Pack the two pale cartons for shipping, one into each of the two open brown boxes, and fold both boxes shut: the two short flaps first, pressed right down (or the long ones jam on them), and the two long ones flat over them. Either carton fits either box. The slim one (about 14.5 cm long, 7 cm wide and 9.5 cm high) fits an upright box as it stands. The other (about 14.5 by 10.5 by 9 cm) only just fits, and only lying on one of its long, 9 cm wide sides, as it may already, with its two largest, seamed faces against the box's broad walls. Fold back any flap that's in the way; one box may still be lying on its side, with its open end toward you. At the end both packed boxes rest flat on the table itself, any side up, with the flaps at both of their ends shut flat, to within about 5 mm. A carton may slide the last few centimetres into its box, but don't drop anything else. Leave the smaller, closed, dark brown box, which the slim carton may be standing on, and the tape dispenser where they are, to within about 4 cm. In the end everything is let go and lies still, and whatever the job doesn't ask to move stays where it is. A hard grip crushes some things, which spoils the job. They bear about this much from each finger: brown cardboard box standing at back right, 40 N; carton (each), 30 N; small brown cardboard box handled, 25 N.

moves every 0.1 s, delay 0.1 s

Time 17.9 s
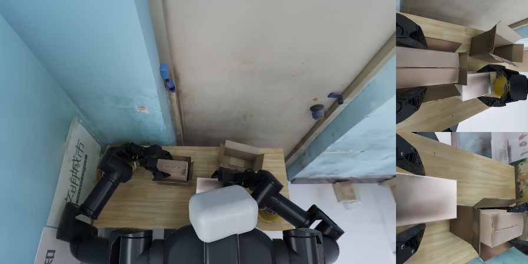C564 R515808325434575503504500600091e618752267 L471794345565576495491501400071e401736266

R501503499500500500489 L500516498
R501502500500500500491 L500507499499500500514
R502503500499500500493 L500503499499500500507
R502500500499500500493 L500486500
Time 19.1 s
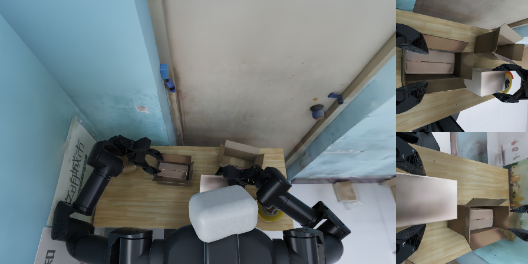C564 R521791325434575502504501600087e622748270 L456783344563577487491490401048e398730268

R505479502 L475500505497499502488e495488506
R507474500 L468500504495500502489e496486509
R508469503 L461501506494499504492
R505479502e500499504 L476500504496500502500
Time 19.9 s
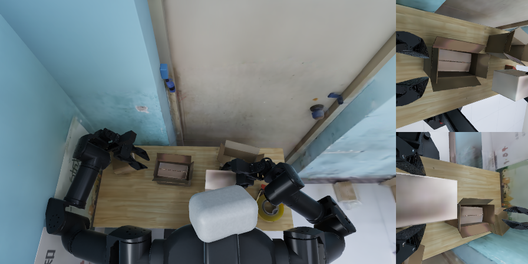C564 R526772325434575502504500600087e625744275 L442783346561577481492483402037e396724272

R518478519503503500490
R518481521503504500490
R519490523503504500504
R522496528504505499500 Le496491501
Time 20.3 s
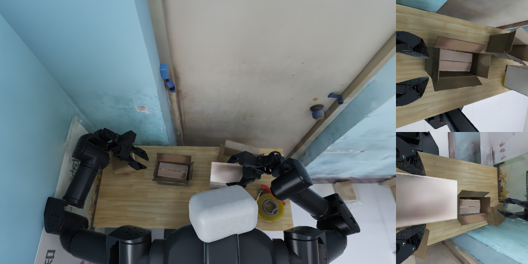C564 R534765335435575509509496599087e627741276 L443783346561577481492482402037e395722273

R524499528504506499490 Le496489502
R523499529504505499490 L497500500
R523500529503505499504
R522500527503505499500
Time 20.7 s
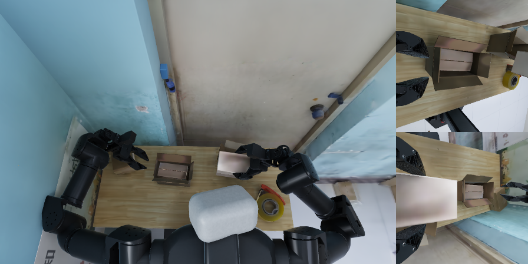C564 R541765345436575517515491598087e629739275 L442783346560578481492482402037e395721273

R515500518503504499490
R512500514502503500490
R511500514502502500504
R512500514502503499500 Le497492501
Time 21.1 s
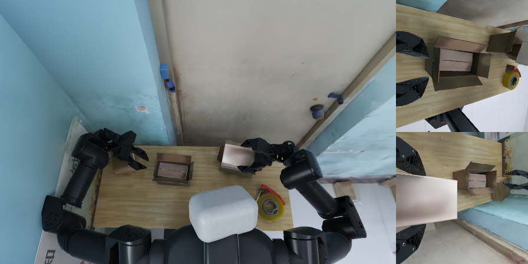C564 R546765352437574522520488597087e630739274 L442783346560578481492482402037e395720273

R509500511501502499490 Le497491501
R507499509501501500490
R506499508501501500504
R506500507
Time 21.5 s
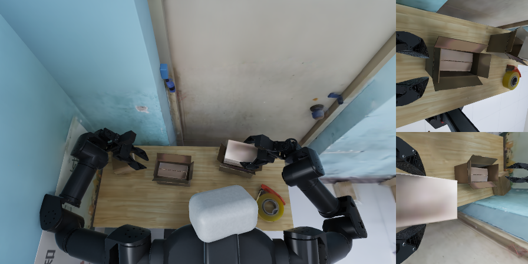C564 R549765356438574525522486597087e630738275 L442783346560578481492482402037e394719273

R505500506501501500490
R505499506
R504499505501501500504
R505500505
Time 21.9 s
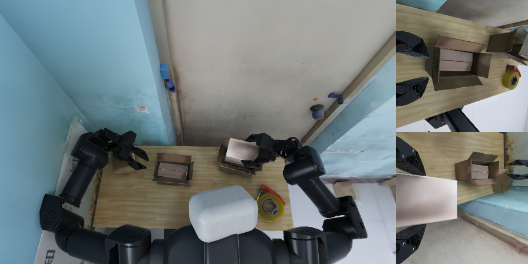C564 R551765358438574526523486596087e630738275 L442783346560577481492482402037e394718273

R503500504501501499490
R502500502 Le498494501
R500499500501500500504 Le498494501
hold
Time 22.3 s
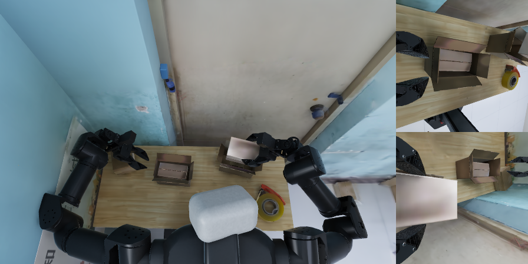C564 R551765359439574527524485596087e630738275 L442783346560577481492482402037e394718273

R500499500500499500490
hold
R500499501500500500504
hold
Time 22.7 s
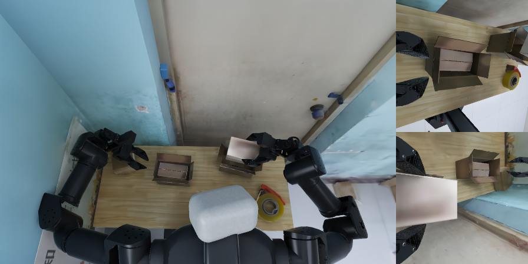C564 R551765359439574527524484596087e630738275 L442783346560578481492482402037e394717273

R500500500500500500490
hold
R500500500500500500504
hold
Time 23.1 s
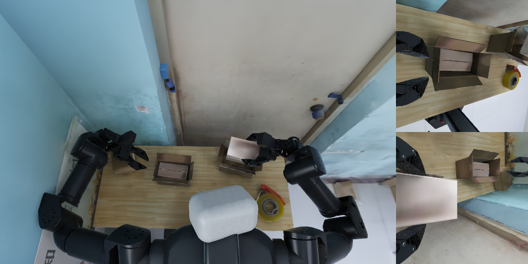C564 R551765359439574527524484596087e630738274 L442783346560577481492482402037e394717274

R499510500500500501490 L505513501501501508500
R499521501 L510527501502502516500
R500526500499500501504 L522518497501503509500
R500525499 L526506495
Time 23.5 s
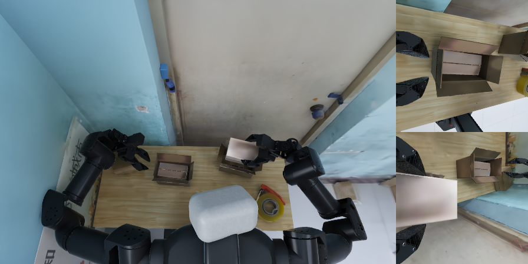C564 R551772360438573527523484596087e629740272 L447790346549585481493482402037e395719276

R500521499 L522502497
R500518499 L523502497
R500515500 L523503497
R500515499500500500490 L523504497
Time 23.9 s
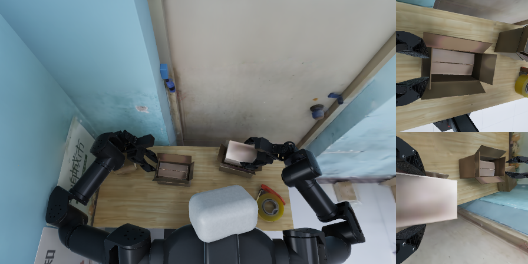C564 R551778360438573527524484596087e629742269 L454791346549585481493482402037e397721277

R499510494 L518511497
R498505490499500500504 L514517498
R498504495498500500500 L507516497
R500507501496500501500 L502513497
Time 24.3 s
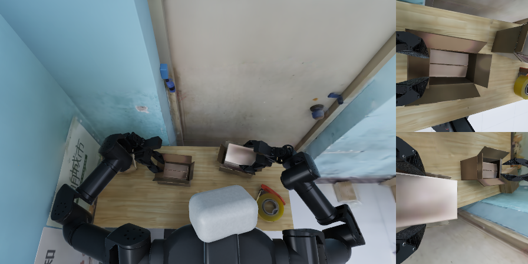C564 R550781357438574527523485596087e629743268 L460796345549585481492483402037e398723278

R501509503494500502500 L500508499
R501509505494500502490 L500506499
R501506504496500501490 L506498498501500501500
R500504502498500501504 L511493497
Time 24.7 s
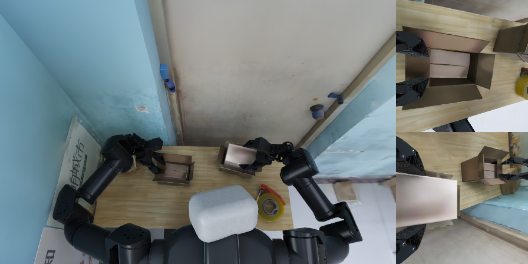C564 R551784359436574521524493597087e627743270 L460797345549586482493483402037e399724279

R499503501 L513490497501501501500
R499503501498500500500 L510490500
L509492500502501500500
R500501501499500500490 L507494499
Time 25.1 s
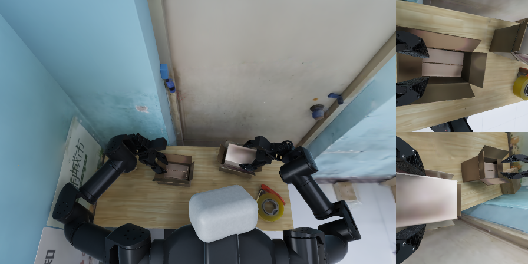C564 R551785359436574520524495597087e627743272 L465794345548586483493484402037e399724279

L505495499
R500501500499500501504 L504495500
R500501500 L505495500501500501500
R500501501 L506495500
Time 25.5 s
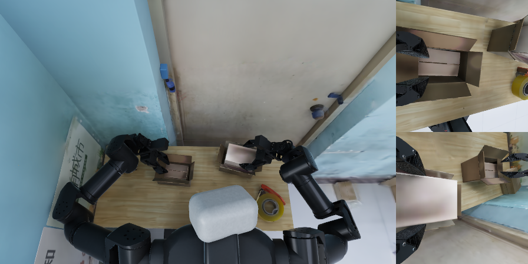C564 R551785359436574519524496597087e627743272 L466792344547587483493485401037e399724279

L506495500
L503498500
hold
hold
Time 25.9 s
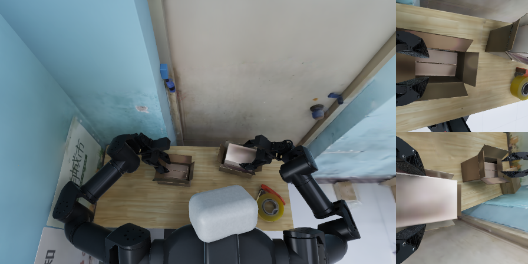C564 R551786360436574519524496597087e626743272 L467791345547587484493485401037e399723279

hold
R500508502498500500500 L487506501
R501515503496500501500 L473511502
R501512502 L475510502
R501512502 L490509501
R500516501500500500490 L499511499
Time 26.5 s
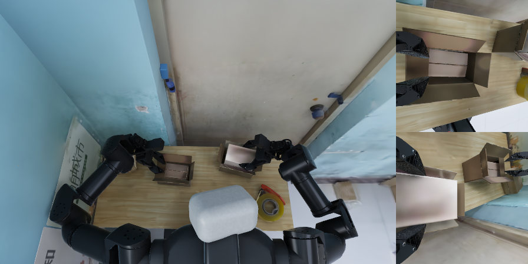C564 R551790361435574516524500597087e625744273 L460795345547587484493486401037e398723278

R501521500499500500504 L500512499
R501521499 L500511498
R501516500500501499490 L500508499
R501511499 L500506499
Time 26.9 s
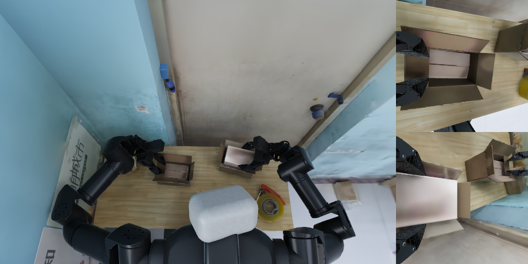C564 R551797361435574516524500597087e624746273 L460798345547587484493486401037e398724278

R500505499500500500514 L500489499
R501502500500500500506 L500473499
L500474502
R500486500 L500488503
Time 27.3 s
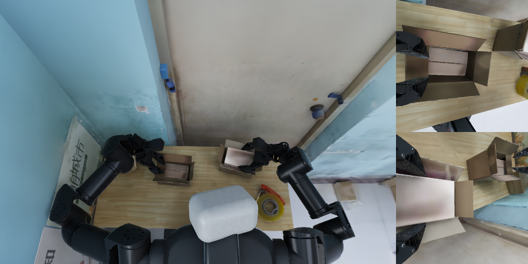C564 R551798361435574516524500597091e624746272 L460792345547587484493485401037e397722278

R500471500 L500498500
R500472502
R509476500501500500493
R516476495499500499493
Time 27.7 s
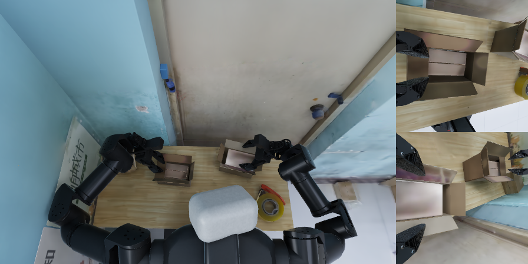C564 R553788360435575515524501597089e627743272 L460791345547587484493485401037e397722278

R528483495500500498478
R533493493501500498481
R529500492499501498486
R528500491499500498478
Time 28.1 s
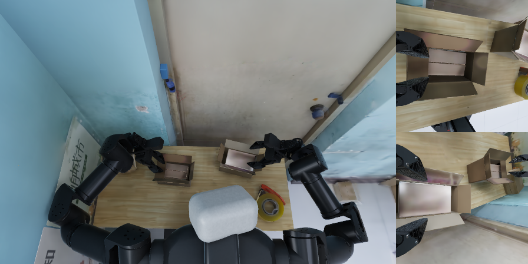C564 R564784358437576516524500597069e631739269 L460791345547587484493485401037e397722278

R529500492499500498482e508494486
R529501493499501498487e506496487
R516501496500501499495
R514501497500501499483
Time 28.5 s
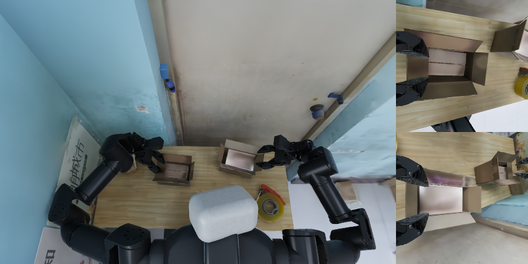C564 R573784356438577515524500597052e635736265 L460791345547587484493485401037e397722278

R514500496499500499483
R515500496499500499488
R512500497500500499495
R510501497
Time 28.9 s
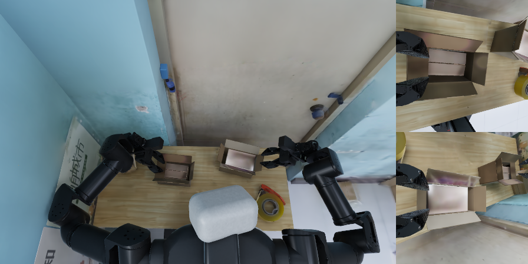C564 R578784355439578515524500597037e636735263 L460791345547587484493485401037e397722278

R508500497
R508500498
R507500498
R507501498
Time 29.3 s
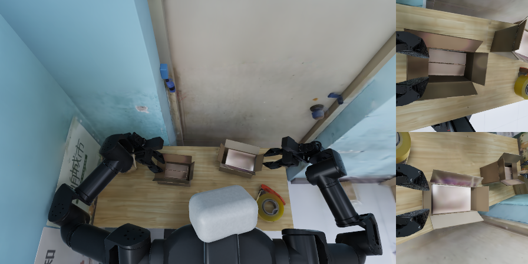C564 R581784354439578515524500597036e637734262 L460791345547587484493485401037e397722278

R506501498
R505500499
R503500499
hold
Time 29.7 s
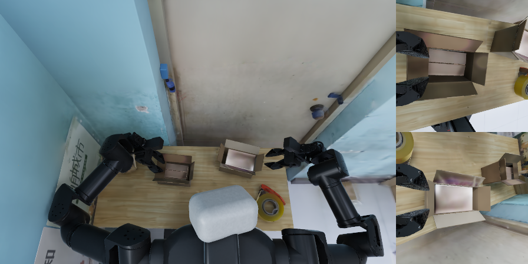C564 R582784354439578515524500597036e637734261 L460791345547587484493485401037e397722278

hold
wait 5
R505508498 L513494498501500501500
R509516496 L527487497502501502500
R511519495 L532485497503502501500
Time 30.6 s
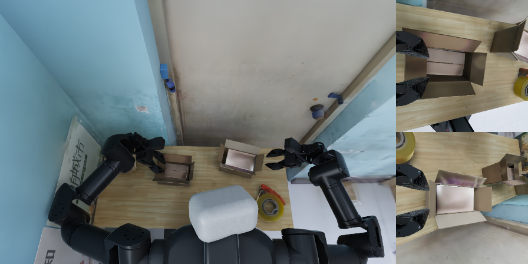C564 R584787353439578515523500597036e637734260 L465789345545588485494486401037e398722279

R505518498499501499500 L532490496503501501500
R499518500 L534493496504501501500
R495516500 L534494495503502501500
R490506503 L533495495503502501500
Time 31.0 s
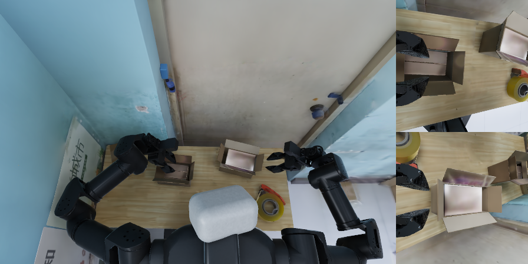C564 R585794352440579514524501597036e637735259 L478785343543589488493490401037e402725284

R485496505 L536496496503501501500
R483492506 L534497495502501501500e520514515
R483493506 L534498495503502501500e522514516
R482494506 L537499494503501501500
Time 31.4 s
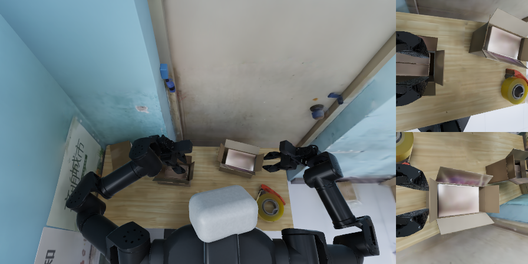C564 R579792354440579514525501597036e635737262 L493784342541591492493494400037e410729291

R482494506 L535499494502501501500
R481497506 L533505495502502502500
R480500506 L533512496503501502500
R481501505 L529512495502501501500
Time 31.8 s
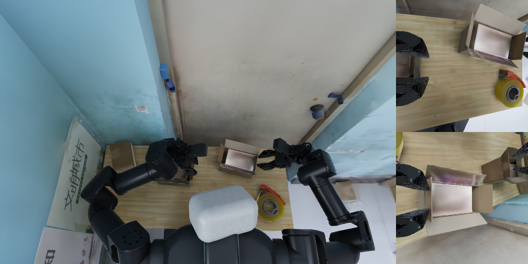C564 R572792355440579514524501597036e632739265 L506786341539592494492497400037e418733296

R481504506 L512520497502501501500
R479507507 L499529501503501502500
R483515505 L493525498
R491522503 L492514498
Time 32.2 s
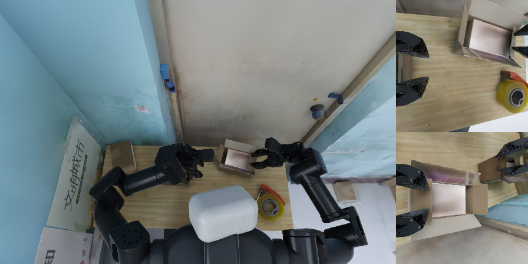C564 R565795357440579515524500597036e630742267 L507794341537593496491499400037e420735296

R497518501 L486502502
R498510499 L479496503
R489493503 L480493503
R480480506500500498500 L484493502
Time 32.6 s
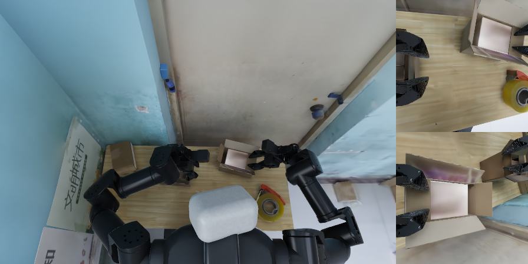C564 R564799358441579514525501597036e628743269 L500793342537593496491500400037e416734293

R473471508 L485494501
R482480507501499499500 L491497501
R480487507501499498500 L491500501e495502493
R472486508 L488502501e493502490
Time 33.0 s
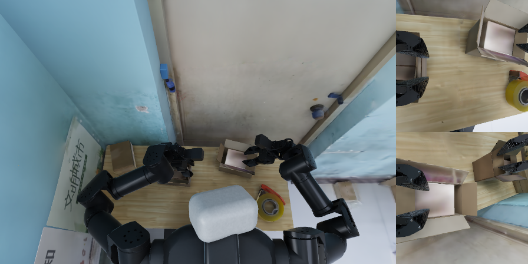C564 R557792360443581514525501597036e624743276 L496791342537593496491500400037e412732291

R463481509500499499500e480505527 L484503502
R478488506 L489503501
R476490507501498499500 L489504501
R471493509 L487505502
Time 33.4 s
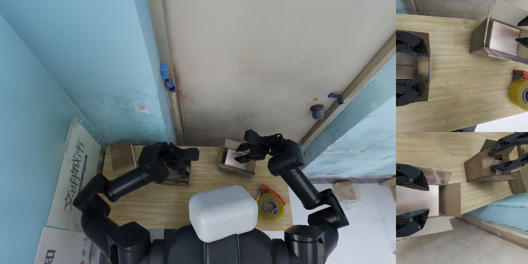C564 R546787362445582513525501597036e618744284 L491792342537593496490500400037e409732287

R462491511500499498500 L483506503
R478494507 L490504501
R477495507 L494509501
R471498510500500498500 L495514501
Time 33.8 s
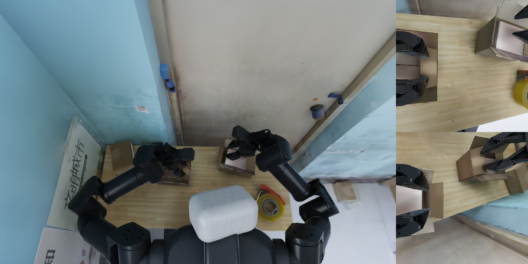C564 R535785365446583513525501597036e611744292 L487793343537593497491500400037e407731285

R462497510 L493517500
R478496507 L495511499
R479502507500500498500 L498507499
R473508510 L500506500
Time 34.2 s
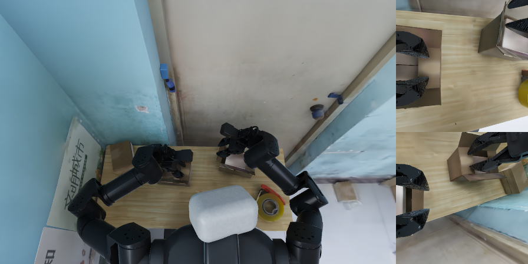C564 R524785368448585513525501597036e602744298 L485798343537593496491500400037e407732284

R464508509500499498500 L500507500
R481520506500500497500 L500507499
R493530503500500497500 L500506499
R500523499 L500505499
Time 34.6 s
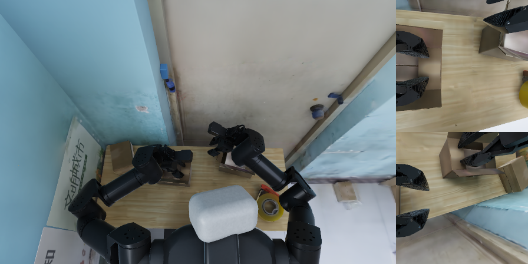C564 R515793370451586512524500597036e595744301 L485799343537593496491500400037e406732283

R501510497 L498489504500500500507
R503502500 L494474508500500500507
R505503500 L493465514502500500505
R512498498 L496480510
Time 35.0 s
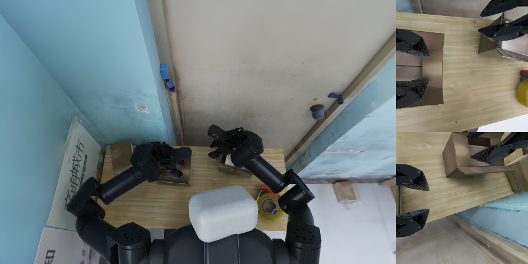C564 R517796369451587512524501597036e596746300 L483792345537593496491499400043e406731284

R519494495 L499494504
R521490494
R520489494
R521491494
